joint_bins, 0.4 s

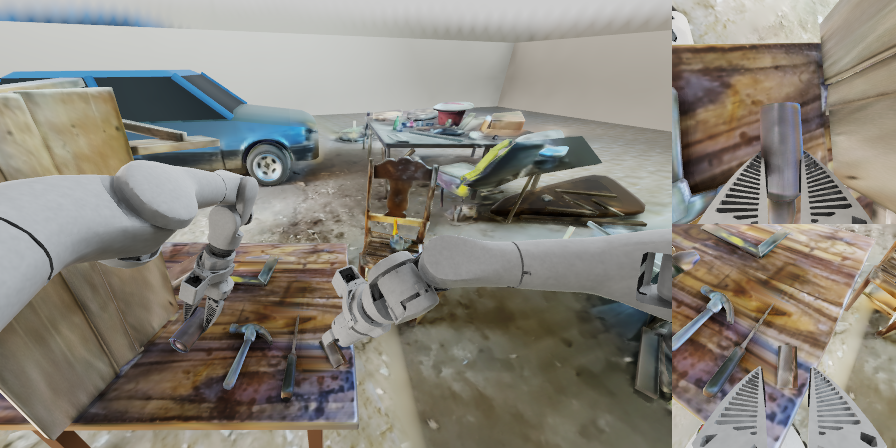R joints 25 -45 -95 -125 123 -29 -62, 479 16 111, 42 25 -87, 50 -86 0, 61. L joints -42 13 140 -31 56 -79 -11, 543 393 76, -10 41 -91, 25 89 37, 44. Base. Camera 48 25 667, 87 0 -50, 0 -100 0

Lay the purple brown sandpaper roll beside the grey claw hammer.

128 128 128 128 128 128 128 133 120 133 159 121 23 134 57 0 128 128 128
